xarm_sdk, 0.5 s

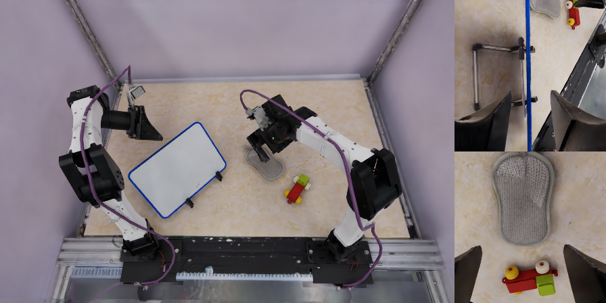R 316 -101 122, 30 27 -92, 66 -75 0, 88. L 319 276 222, 21 -85 -49, -56 -51 65, 43. Camera -167 8 956, 50 5 -87, 1 -100 -4
right.set_servo_cartesian([315.6, -100.6, 121.6, -179.8, -23.7, 41.4])
right.set_gripper_position(846)
left.set_servo_cartesian([319.1, 275.5, 221.6, 126.6, -35.5, -9.5])
left.set_gripper_position(418)

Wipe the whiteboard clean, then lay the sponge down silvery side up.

finish()
